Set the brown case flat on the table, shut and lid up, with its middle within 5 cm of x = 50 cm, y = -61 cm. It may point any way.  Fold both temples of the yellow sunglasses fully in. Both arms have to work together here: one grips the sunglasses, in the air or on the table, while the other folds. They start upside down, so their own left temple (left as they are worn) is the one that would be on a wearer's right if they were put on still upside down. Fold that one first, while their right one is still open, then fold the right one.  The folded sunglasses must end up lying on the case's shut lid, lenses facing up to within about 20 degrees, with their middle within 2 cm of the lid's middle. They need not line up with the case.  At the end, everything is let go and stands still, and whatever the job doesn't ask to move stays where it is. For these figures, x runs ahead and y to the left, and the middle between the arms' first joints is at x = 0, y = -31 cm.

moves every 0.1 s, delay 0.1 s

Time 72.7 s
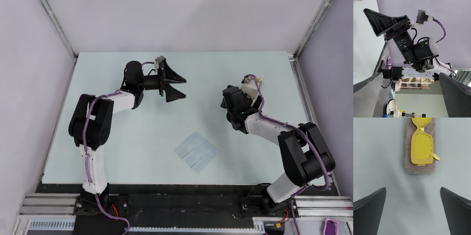C560 R562713393539550578589501455086 L503684392600501507501400501088

R505500501499504497500
R503497504501503498500
R503495505502503498500
R502496506502502499500
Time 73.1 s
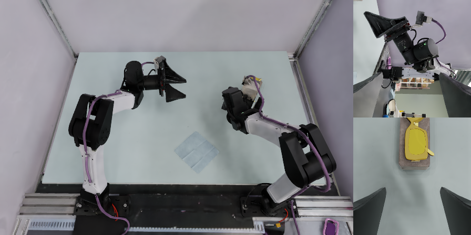C560 R563714392541551576588499453086 L503684392600501507501400501088

R501498505
R500501503
R500502501
hold
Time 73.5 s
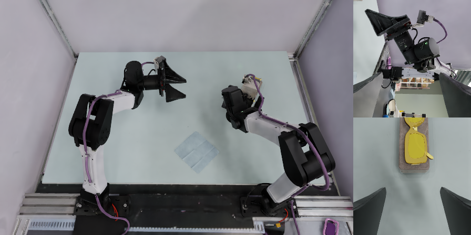C560 R563714393542550576588499452086 L503684392600501507501400501088

hold
hold
hold
hold
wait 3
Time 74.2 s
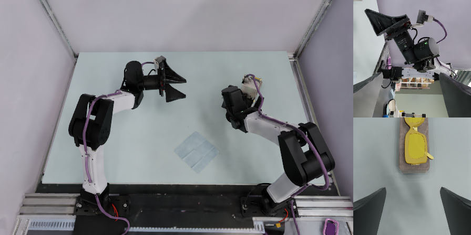C560 R563713393542550576588499452086 L503684392600501507501400501088

hold
hold
hold
hold
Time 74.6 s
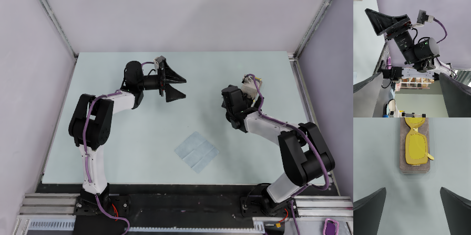C560 R563713393542549576588499452086 L503684392600501507501400501088

hold
hold
hold
hold
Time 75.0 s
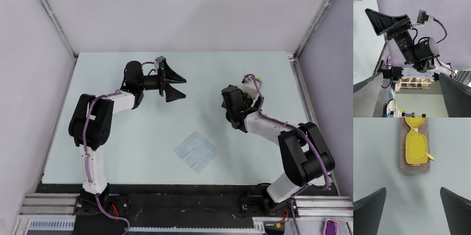C560 R563713393542549576588499452086 L503684392600501507501400501088

done
